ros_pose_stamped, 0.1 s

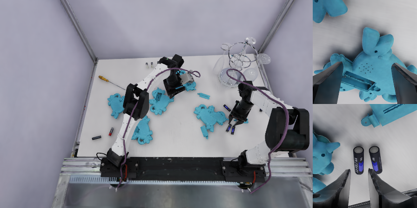R 231 -288 46, 0 0 -100, -54 -84 0, 22. L 412 46 66, 6 -21 -98, -96 -28 0, 61. Camera -152 50 934, 48 8 -87, 4 -100 -6
right_pose: {position: {x: 0.2312, y: -0.2885, z: 0.0463}, orientation: {x: -0.959, y: 0.283, z: 0.000, w: 0.001}}
right_gripper: {position: 0.0223}
left_pose: {position: {x: 0.4116, y: 0.0464, z: 0.0664}, orientation: {x: 0.795, y: -0.596, z: 0.088, w: 0.068}}
left_gripper: {position: 0.0608}

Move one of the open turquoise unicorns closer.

right_pose: {position: {x: 0.2313, y: -0.2882, z: 0.0464}, orientation: {x: -0.959, y: 0.283, z: 0.000, w: 0.002}}
right_gripper: {position: 0.0228}
left_pose: {position: {x: 0.4068, y: 0.0380, z: 0.0660}, orientation: {x: 0.788, y: -0.605, z: 0.086, w: 0.075}}
left_gripper: {position: 0.0613}
